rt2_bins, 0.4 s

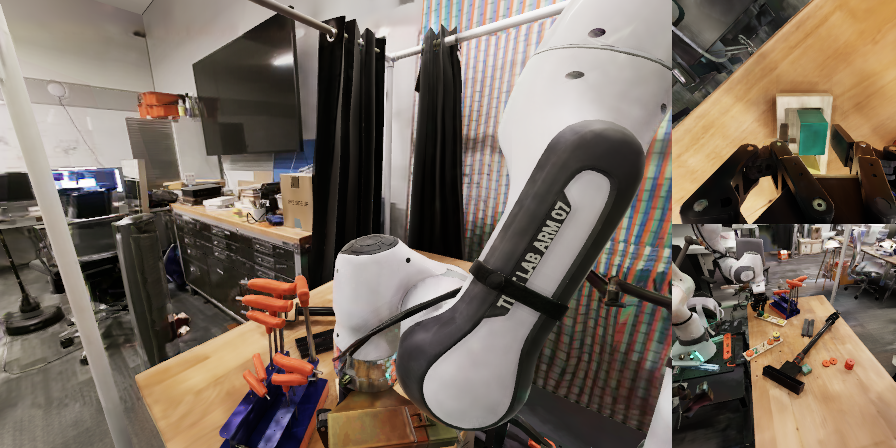R 332 214 34, 0 0 -100, 64 77 0, 38. Camera 140 457 474, 68 -69 -24, -71 -70 -2

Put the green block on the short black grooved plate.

0 128 128 128 128 128 128 255
